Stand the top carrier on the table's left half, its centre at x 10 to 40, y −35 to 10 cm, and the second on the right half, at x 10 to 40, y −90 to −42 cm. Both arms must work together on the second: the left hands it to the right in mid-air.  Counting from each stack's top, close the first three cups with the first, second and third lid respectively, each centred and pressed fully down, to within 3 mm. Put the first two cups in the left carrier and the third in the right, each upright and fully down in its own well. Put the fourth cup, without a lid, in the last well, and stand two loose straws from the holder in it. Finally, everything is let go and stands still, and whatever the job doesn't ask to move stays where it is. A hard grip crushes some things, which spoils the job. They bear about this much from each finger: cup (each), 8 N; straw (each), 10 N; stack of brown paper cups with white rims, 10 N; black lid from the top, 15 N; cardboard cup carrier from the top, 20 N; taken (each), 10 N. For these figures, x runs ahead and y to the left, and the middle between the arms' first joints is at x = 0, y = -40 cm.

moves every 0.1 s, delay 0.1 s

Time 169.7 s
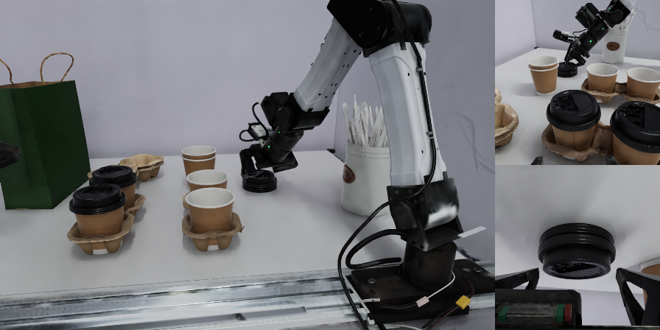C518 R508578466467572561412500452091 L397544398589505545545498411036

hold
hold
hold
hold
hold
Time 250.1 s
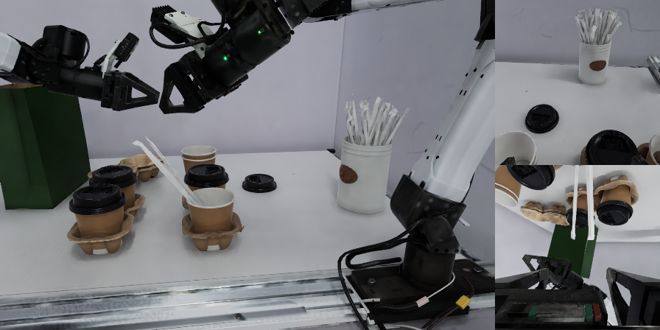C518 R473520386431552550454521414068 L453522431596522519519498402070

L494497492
L495498492
L495498492
L495498493
L495497494
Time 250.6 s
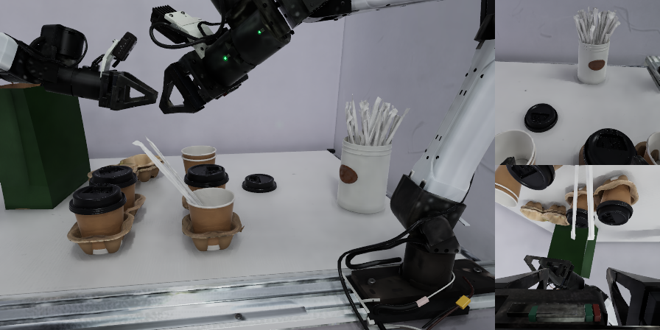C518 R473520386431552550454521414068 L452522430596522518519498402070

L497497496
L499499497
L500501498
L500502500
hold
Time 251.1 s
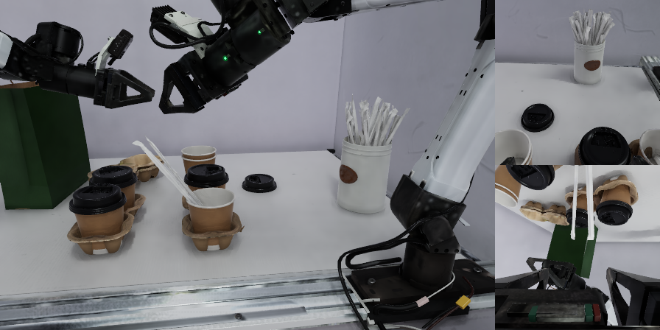C518 R473520385431552550454521414068 L451521428596522516517497402070

hold
hold
hold
hold
hold
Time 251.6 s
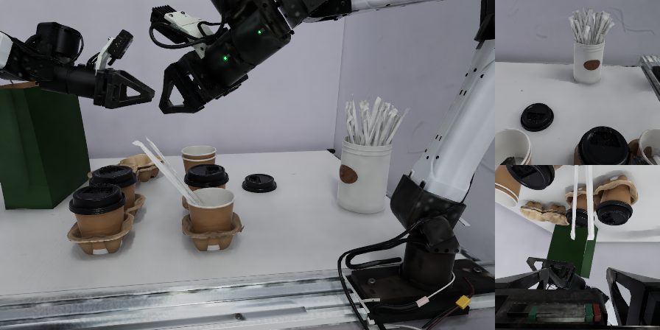C518 R473520385431552550454521414068 L451521428596522516517497402070

hold
hold
hold
hold
hold
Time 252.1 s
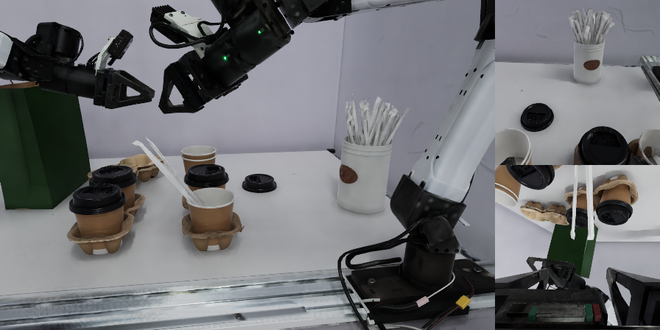C518 R473520385431552550454521414068 L451521428596522516517497402070

hold
hold
